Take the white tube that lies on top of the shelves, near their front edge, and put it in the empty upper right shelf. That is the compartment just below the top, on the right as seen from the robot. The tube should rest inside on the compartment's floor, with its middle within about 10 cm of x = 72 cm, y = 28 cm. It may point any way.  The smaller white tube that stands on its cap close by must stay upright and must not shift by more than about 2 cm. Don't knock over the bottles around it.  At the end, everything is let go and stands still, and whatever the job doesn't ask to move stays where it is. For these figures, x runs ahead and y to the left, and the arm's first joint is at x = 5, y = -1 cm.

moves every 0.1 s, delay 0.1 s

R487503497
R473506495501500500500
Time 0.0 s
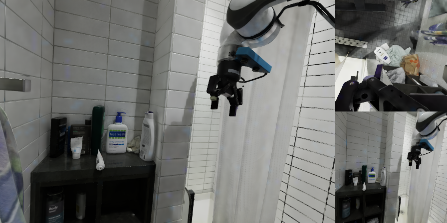C505 R545512376491596473417478449088e627446302

R460509493503501501500
R451510492504502501500
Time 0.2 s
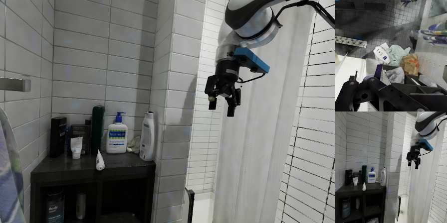C505 R542513376491596474417478448088e626445302

R449510492504502501500
R462507494502502501500
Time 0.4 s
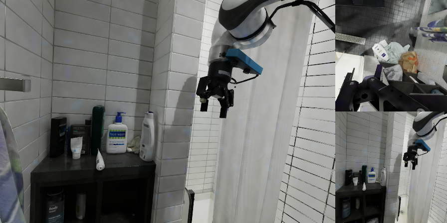C505 R535515374491597476418479447088e625445303

R462506496503502502500
R459506498505503503500
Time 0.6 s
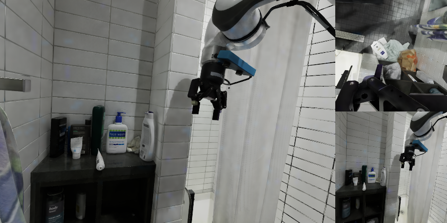C505 R530517373491597478418480447088e623444305

R452506497506503503500
R462504496504503502500
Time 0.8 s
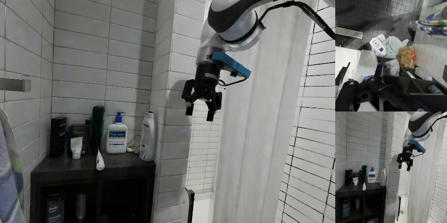C505 R525518372489598481418480447088e622444305

R460506496505503503500
R457507498506503504500
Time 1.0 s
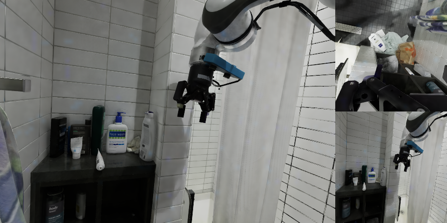C505 R519520371488598484417482447088e620443306

R452509498508503504500
R462507498506503503500
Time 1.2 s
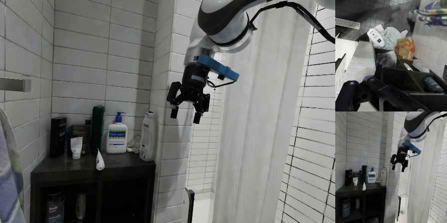C505 R513521371486598488417482447088e619443307

R461508499507503503500
R459509502509503503500
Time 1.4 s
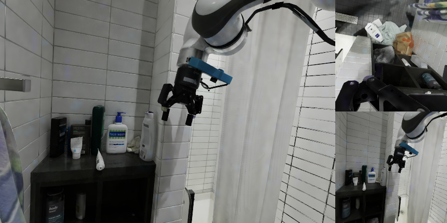C505 R507523370484598491417482447088e617443308

R454511503511504503500
R464508502509503502500
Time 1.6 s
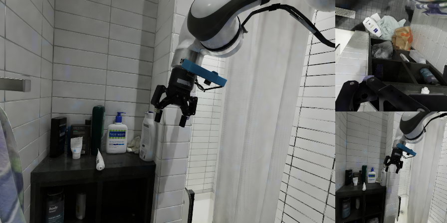C505 R502524370482598496417483447088e615442309

R463510503509503502500
R460511507511503503500
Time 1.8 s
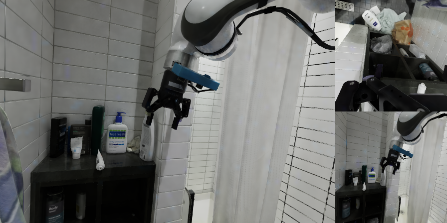C505 R496526369481598501417484447088e612442310

R455513508513504504500
R464510507510503503500
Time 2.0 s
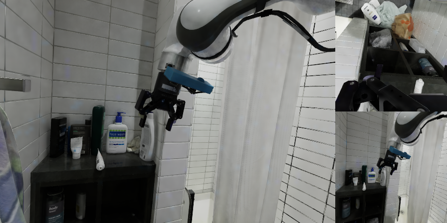C505 R491528370479598507417486447088e610442311

R464512508510503503500
R461513513512504504500
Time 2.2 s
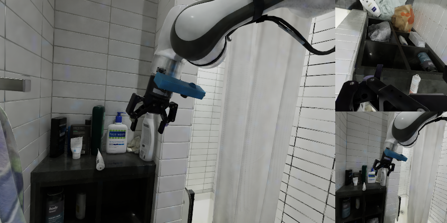C505 R486531369478597512416487447088e607442313

R456516515515504505500
R465513511511503504500
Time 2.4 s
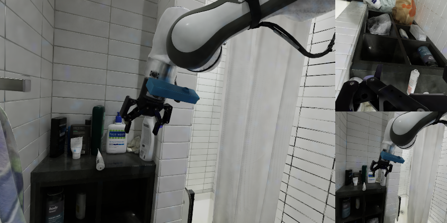C505 R481533371476595519416490447088e604442315

R464515511511503504500
R462515515512504505500
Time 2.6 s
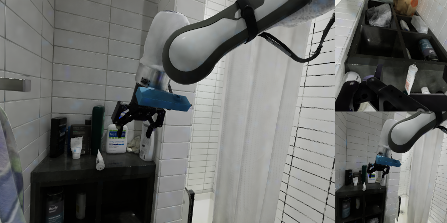C505 R476536371475593526415492447088e600442317

R459516517514504506500
R457521518514504507500
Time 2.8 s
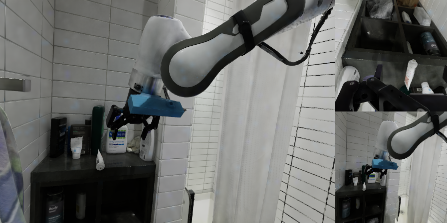C505 R472538373474590534415494448088e597442320

R456524520515504508500
R459522519513503508500
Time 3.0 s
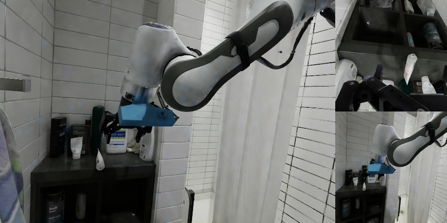C505 R467541375472586543414497449088e593443325

R459524521513503508500
R462524523514504507500
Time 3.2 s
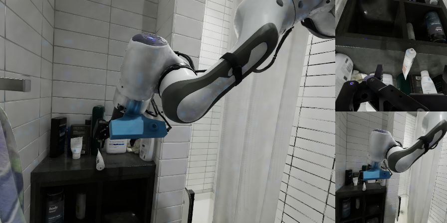C505 R462545378469581550414498449088e588444332

R466521522514504506500
R471520520510504505500
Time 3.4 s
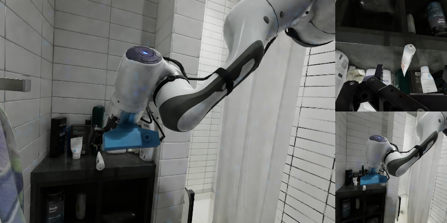C505 R458549381467576556413499450088e584447338

R476516519506503503500
R480512519504502502500
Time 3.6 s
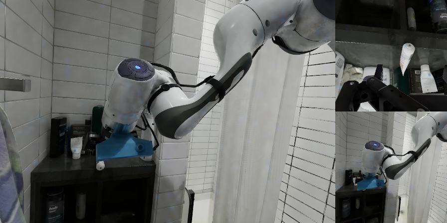C505 R454553383466573560413499451088e579449343

R484508518504502502500
R487506515504502502500
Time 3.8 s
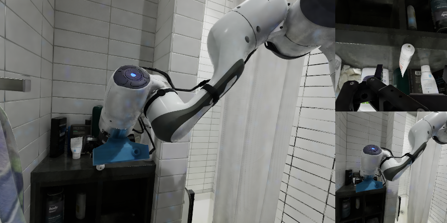C505 R452555385466572561412499452088e577451346

R489505512503502501500
R490504510503502501500
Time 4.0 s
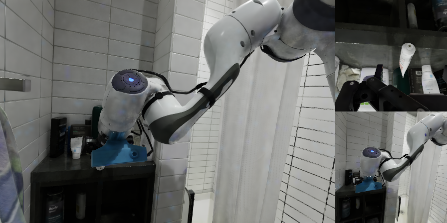C505 R451556387466571561412499452088e575453347

R490504510503501501500
R491504510503501501500
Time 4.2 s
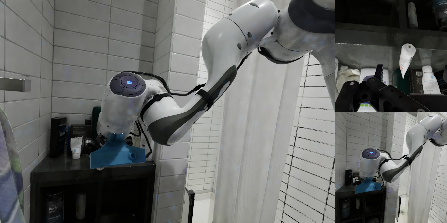C505 R450557388466571562412499452088e574453348

R492504510503501501500
R493502509503501501500
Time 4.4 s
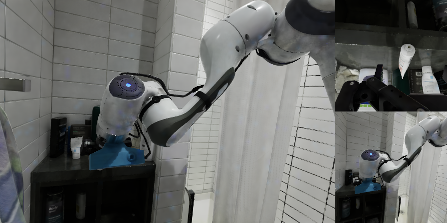C505 R449558388465570562412499452088e573454349

R494499507503501500500
R495498506
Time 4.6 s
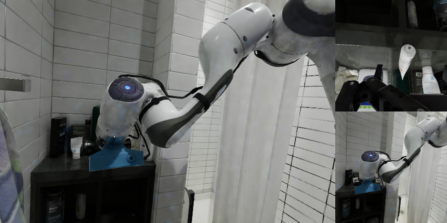C505 R449559389465570562412499452088e573455350

R496497505
R497497505
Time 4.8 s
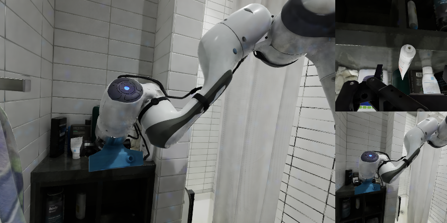C505 R448559389465570562412499452088e572455350

R497497505
R497497504
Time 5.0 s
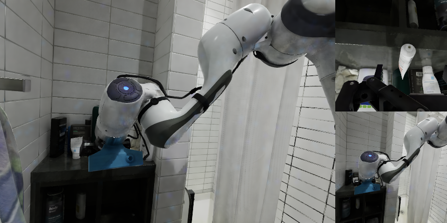C505 R448559390465569563412500452088e572455350

R498499502
hold
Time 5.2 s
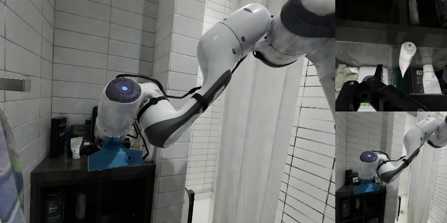C505 R448559390466569564412500453088e572455350

hold
hold
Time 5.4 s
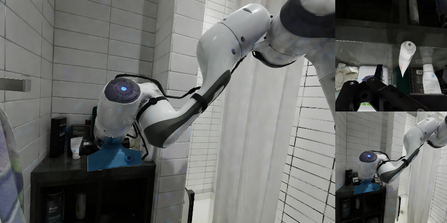C505 R447559390466569564412500453088e572456350

hold
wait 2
R495509510500501501483
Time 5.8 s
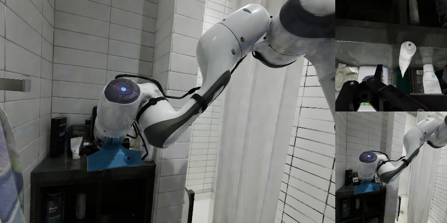C505 R447559390466569564412500453088e572456350

R489518519500501500483
R485526525499501500485
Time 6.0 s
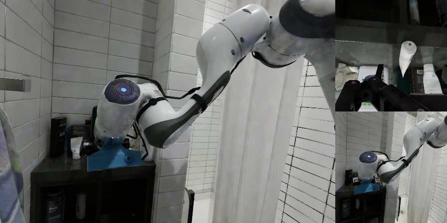C505 R447559392466568565412500453081e571456351

R482530527
R481530526
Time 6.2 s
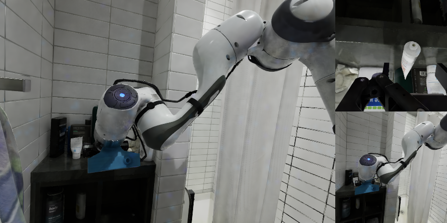C505 R446562396466568565411500454071e569459353

R481528523
R483521517
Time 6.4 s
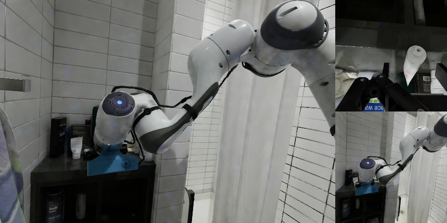C505 R444567400467568565411501454071e566462356

R485515511
R489508505499499501460
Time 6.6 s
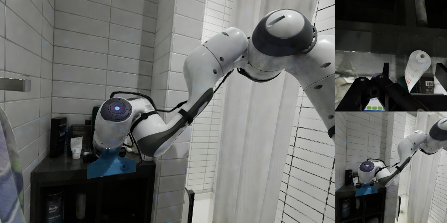C505 R442570403467568565411501455071e564465359

R492503501499499501460
R494500500500499501460
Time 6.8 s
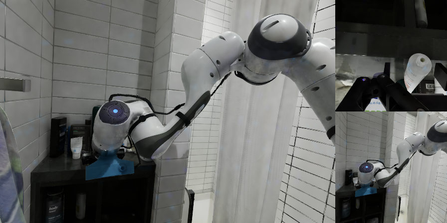C505 R441572404467569565411500455063e563467360

R496498499500499501460
R497498499500499501460
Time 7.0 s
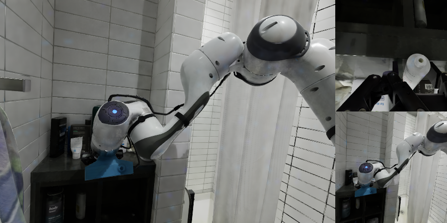C505 R440572404467568565411500454042e562467360

R498499499499499500464
R499500499499499500472
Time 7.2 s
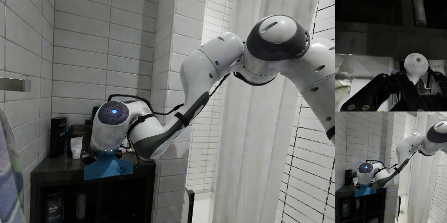C505 R440572404467568565411500454028e562467360

R499500500499499500473
R499500499499499500473
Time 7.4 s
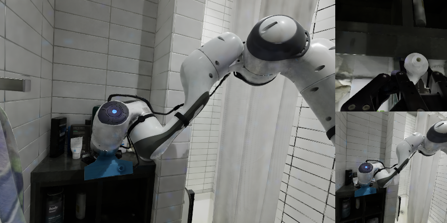C505 R440572404467568565411500454028e562467360

hold
hold
hold
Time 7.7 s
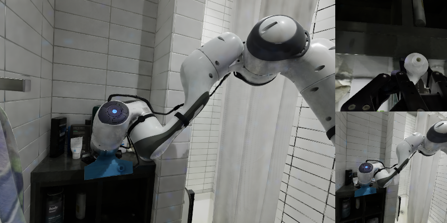C505 R440572404466568565411500454028e562467360

hold
R501494500
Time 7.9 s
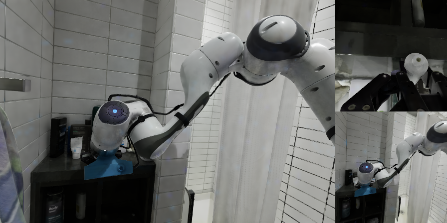C505 R440572404466568565411500454028e562467360

R501488500
R501477500
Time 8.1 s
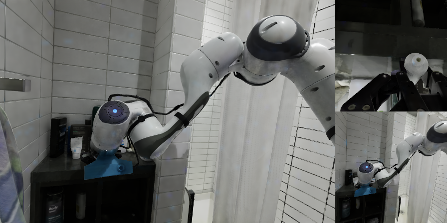C505 R439572404466568564411499454028e562467360

R503467500
R504470499
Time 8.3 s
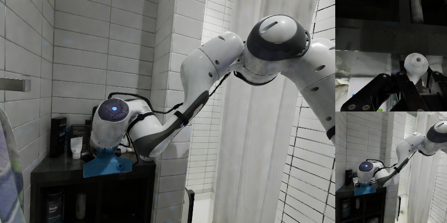C505 R439570404466569564411499454028e563467360

R506478498
R507488497
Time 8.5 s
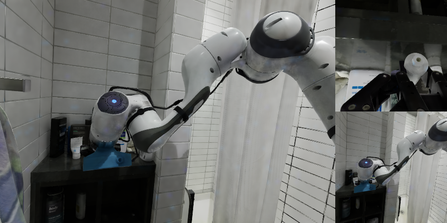C505 R438565404465568564411499454028e564465359

R508496497
R509499497
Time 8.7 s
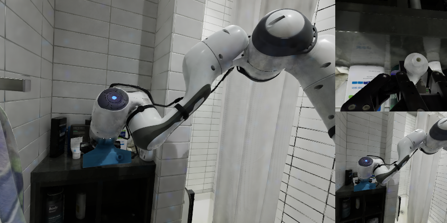C505 R438563405465568565411499454028e564465358

R509499497
R508498498
